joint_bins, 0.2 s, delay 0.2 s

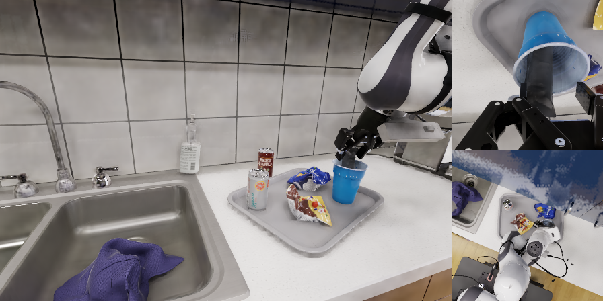R joints -27 13 15 -148 11 189 -18, 543 -132 270, 47 -8 -88, 16 99 0, 62. Camera 99 401 473, 90 -32 -31, -33 -94 2

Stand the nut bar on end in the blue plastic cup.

125 121 131 126 128 122 129 183
